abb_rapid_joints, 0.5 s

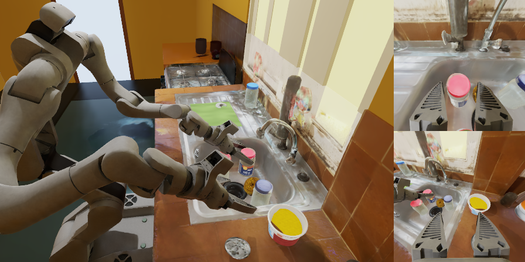R joints -77 -62 41 -120 58 -61 21, 526 -391 299, 70 29 -66, 38 -93 0, 110. L joints 29 -5 33 -83 -34 42 47, 688 -19 129, 79 1 -61, 0 -100 -1, 103. Camera 335 -846 858, 11 82 -56, 99 -14 0
T_ROB_R: MoveAbsJ [-77.2,-62.4,41.2,-119.8,58.4,-60.5,21.4], vmax, fine, tool0;
T_ROB_R: g_MoveTo 109.7;
T_ROB_L: MoveAbsJ [29.3,-5.2,32.5,-82.7,-34.2,42.1,47.1], vmax, fine, tool0;
T_ROB_L: g_MoveTo 102.8;

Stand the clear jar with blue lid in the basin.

T_ROB_R: g_MoveTo 110.7;
T_ROB_L: MoveAbsJ [26.6,-4.6,19.5,-100.7,-38.8,67.5,48.4], vmax, fine, tool0;
T_ROB_L: g_MoveTo 104.0;
